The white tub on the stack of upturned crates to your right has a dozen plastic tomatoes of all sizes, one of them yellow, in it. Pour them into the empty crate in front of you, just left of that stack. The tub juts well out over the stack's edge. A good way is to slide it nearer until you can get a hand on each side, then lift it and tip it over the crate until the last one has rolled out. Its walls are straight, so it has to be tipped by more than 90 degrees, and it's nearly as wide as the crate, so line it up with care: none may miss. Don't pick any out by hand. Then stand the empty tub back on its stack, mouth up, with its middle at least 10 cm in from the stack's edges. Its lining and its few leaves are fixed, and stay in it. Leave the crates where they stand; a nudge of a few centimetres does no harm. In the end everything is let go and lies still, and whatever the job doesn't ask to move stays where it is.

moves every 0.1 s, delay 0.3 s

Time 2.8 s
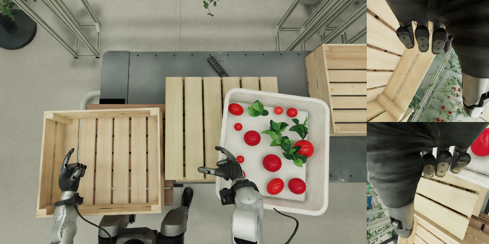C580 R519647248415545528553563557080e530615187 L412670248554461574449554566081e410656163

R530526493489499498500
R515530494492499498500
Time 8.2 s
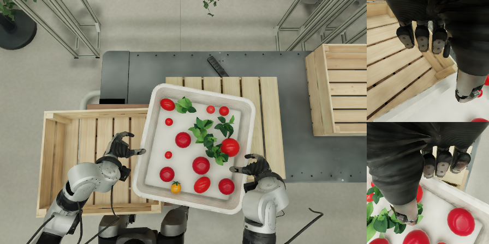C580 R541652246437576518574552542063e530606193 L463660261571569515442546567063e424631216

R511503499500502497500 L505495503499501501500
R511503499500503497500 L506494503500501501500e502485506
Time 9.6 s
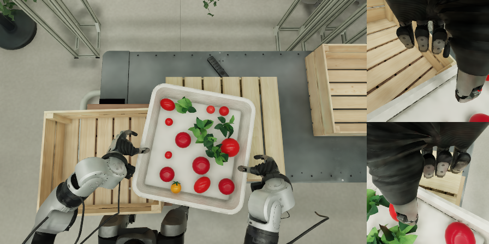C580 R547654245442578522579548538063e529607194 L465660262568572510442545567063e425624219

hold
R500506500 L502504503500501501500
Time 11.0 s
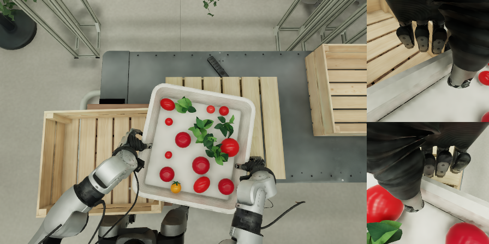C580 R545669246443580518580550532031e525615199 L469670264567574504443548567033e434620218

R500495500501500499490 L496497501
R497487501502499499490 L496490501502500501490
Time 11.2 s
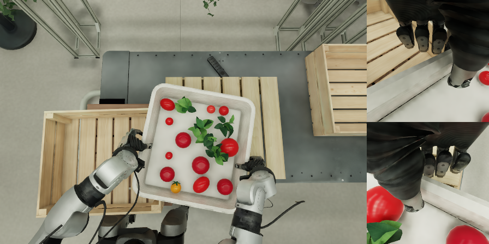C580 R545669246443580518580550532031e525615200 L469670264567574504443548567033e434620218

R496478502504500499490 L495480501503500500490
R496470504506499499490 L496473502505500499490
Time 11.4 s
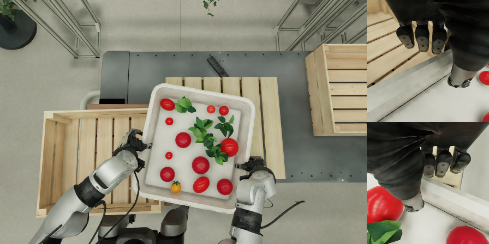C580 R545669246443580518581550532031e525615199 L469670264567575504443547567033e434620218

R497478503505499499490 L497481502503500499490
R499488503 L498492501
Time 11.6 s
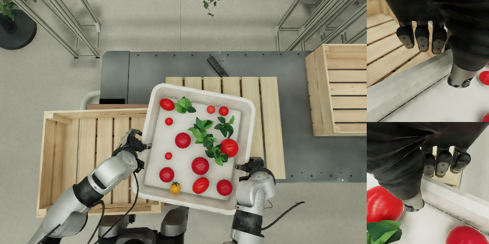C580 R544668245444581518581549532030e526615198 L469668264566575505443546568032e433620218

R499495503 L497499501
R500495504 L497499501
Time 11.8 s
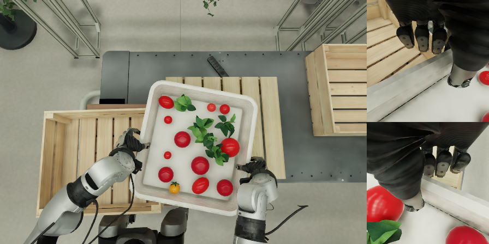C580 R544663245444581520581548533030e527613196 L469663264566574507443545569032e431619219

R500495504 L498499501
R500495503 L498500502
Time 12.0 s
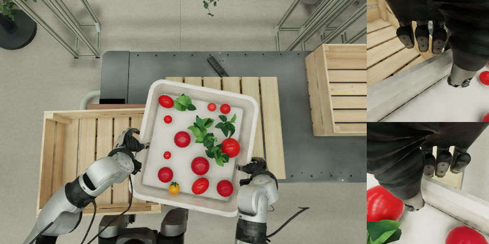C580 R544663245445581521582547533030e528612195 L469662264566575507443544569032e430619219

R500495503 L498500502
R500495503 L498500501
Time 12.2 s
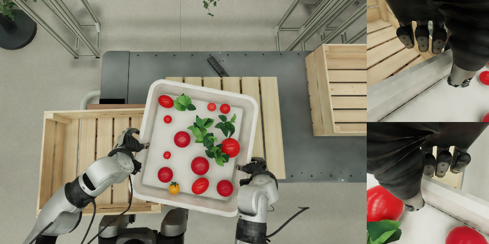C580 R544662245445581521581547534029e528612195 L468662264566575507443544569032e430619220

R500495503 L498500501
R500495503 L498500501
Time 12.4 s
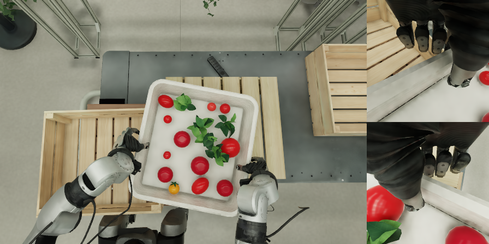C580 R544662245445581521581547534029e528612195 L468662264566575507443544569032e430619220

R501495503 L498500501
R501495503 L498500501
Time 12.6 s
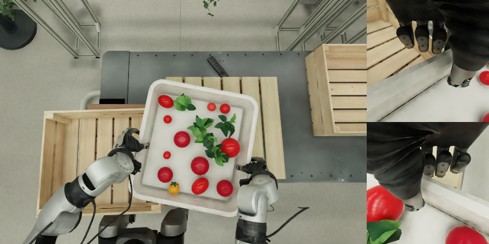C580 R543662245445581521582547533029e528612195 L468662264566575507443544569032e430619220

R501496503 L498500501
R490493504503499500490 L487498501502499499490
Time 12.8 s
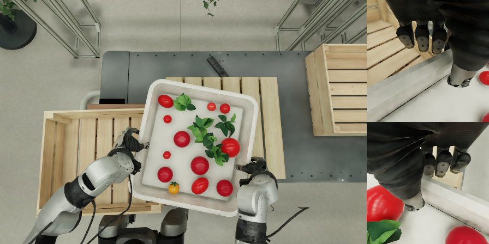C580 R543662245445581521582547534029e528612195 L468662264566575507443544569032e429620220

R479491506505499500490 L477495501504498499490
R468488507507498499490 L467491501505498498490
R464485508509498499490 L461488502507498498490
R461484510510497499490 L459487501508498498490
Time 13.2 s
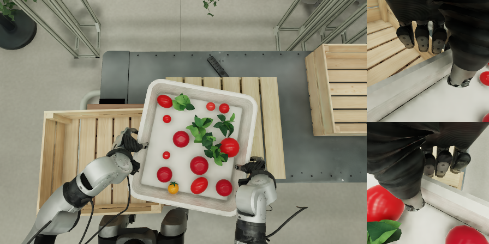C580 R542662246445581521582546534029e528612194 L466662264566574509443543570032e427621220

R461483511511497499490 L459486501509498498490e455505495
R461483511511497499490 L458486501509498498490e455499494
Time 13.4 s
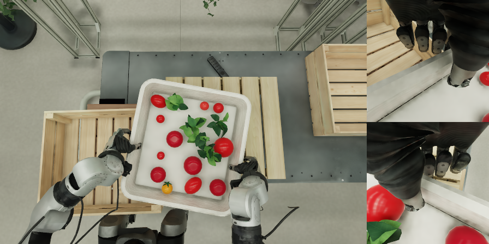C580 R534661246445580524582545537029e528614192 L459661264567573512442541570032e419626219

R463484510510497499490 L460489500508498498490
R465485510510497499490 L461490499507497498490
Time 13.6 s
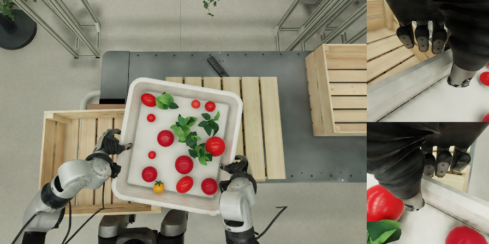C580 R529660247446580526581543540029e528617192 L453659264567572516442539571032e414627219

R464485512510496499490 L460490500508497498490
R463484514510496499490 L460489501508496498490
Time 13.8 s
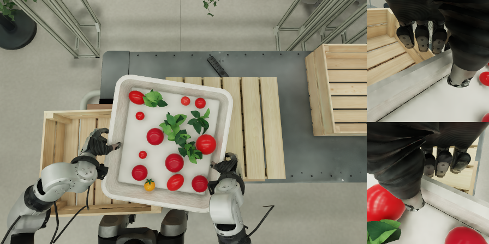C580 R521658248445578530581540544029e526621193 L446657264567571521441535573032e406627217

R461485516510495499490 L459488502509496498490e463489481
R461487517510495500490 L459489502508495499490e465487479
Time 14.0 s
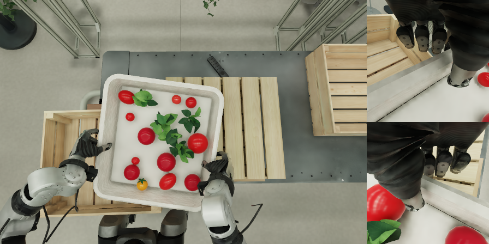C580 R515657250446577532580537547029e524623194 L439655264568569525440532573032e399627215

R462488517510495500490 L460492502508495499490
R464488516510495500490 L461493502508496499490
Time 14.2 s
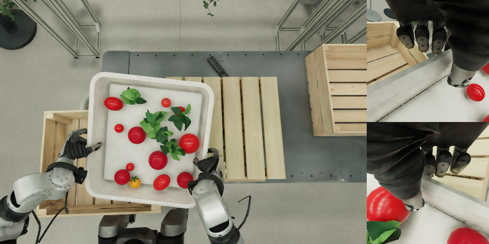C580 R507654253445575536579532552029e522625197 L430652264567566533438527573032e391626211

R463486518511494499490 L460492502509496499490
R462485518511494500490e489497515 L459490502510495499490
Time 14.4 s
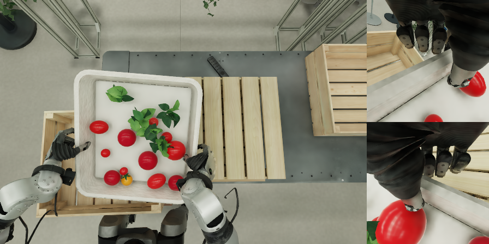C580 R500653255444573538577530556029e519627200 L423651264566565538435524572032e386624207

R461485515512494500490e492495513 L459488500511495499490
R460486512512495500490 L458488497511496500490
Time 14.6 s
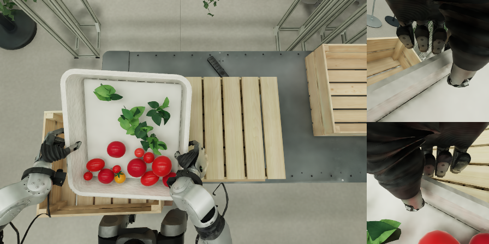C580 R495652257443572540576527559029e516628202 L418650265566563542434521572032e383623204

R458487510513495501490 L457488496511496500490
R459484509515495501490 L458485496513496500490
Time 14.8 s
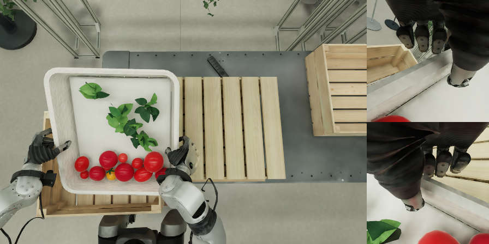C580 R487650260442569543574522564029e513628205 L410648265565558549431517571032e378621198

R460483509516495501490e486501509 L459484496514496500490
R460482508516495501490e485500510 L459483496515496501490
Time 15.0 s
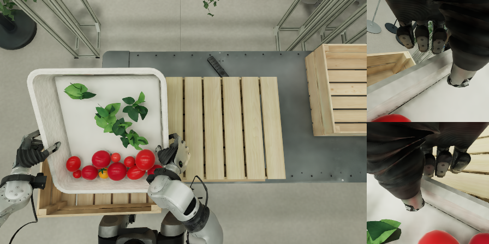C580 R481649261441568545572519566029e511629206 L404648263563557553430514570032e375620193

R463483507519496501490 L463484496518497501490
R467485506522496501490 L466485496521497502490
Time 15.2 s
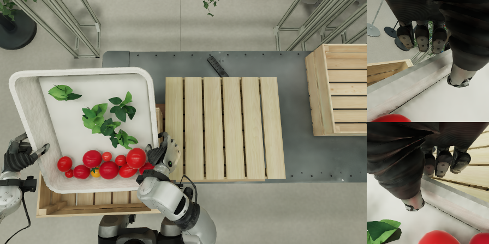C580 R474648262440564548570515569029e508630207 L397646262562553558428509568032e373617188

R477487507526497502490 L476486499524498503490
R484491506526498502490 L483489501525499504490
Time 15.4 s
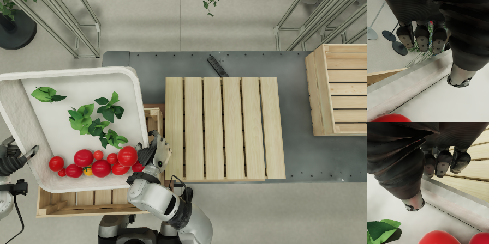C580 R468647263438560551569510572029e506631208 L390645260560548564426504567031e372614183

R490494506526498502490 L489493501525499504490
R492495506526498502490 L491496500524499505490
